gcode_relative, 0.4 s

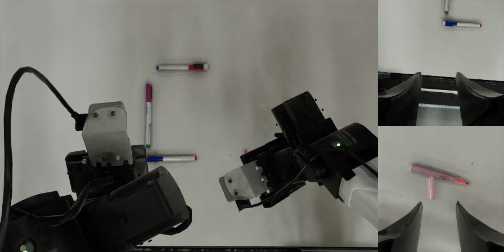R 201 -160 69, -14 41 -90, 90 43 5, 43. L 166 87 219, 47 5 -88, 11 -99 0, 44. Camera 163 -14 736, 18 0 -98, 1 -100 0

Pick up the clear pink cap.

T1 G91 G1 X0.4 Y-0.2 Z-0.1 A0.1 B0.1 C0.2 S43.6
T2 G91 G1 X0.0 Y0.0 Z0.0 A0.1 B0.0 C-0.1 S44.2
